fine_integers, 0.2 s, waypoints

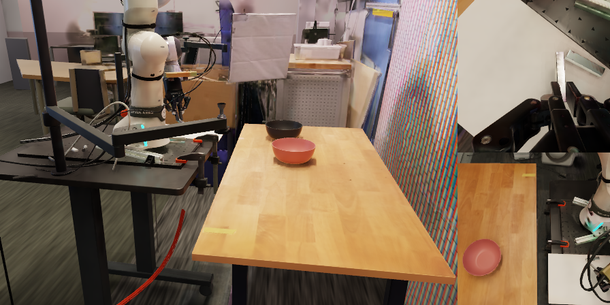R 25 251 134, 29 -37 -89, -76 -65 3, 8. Camera 569 -1275 553, -20 92 -34, 98 21 0
2531,25100,13442,25972,-11761,6236,840

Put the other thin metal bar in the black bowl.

8881,28646,16444,24766,-15186,6129,30
